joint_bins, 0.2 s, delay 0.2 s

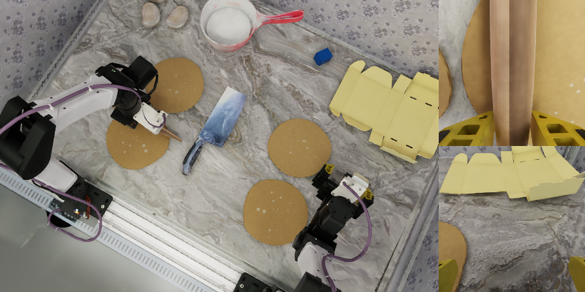R joints -1 89 20 42 7 1, 375 -332 68, 89 -14 -44, -13 -99 5, 93. L joints -11 95 55 -50 1 82, 264 264 25, -2 0 -100, -100 1 2, 28. Camera 104 -94 1062, 18 10 -98, 48 -88 0

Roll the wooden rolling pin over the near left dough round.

128 128 128 128 128 128 255 131 110 111 126 128 155 56
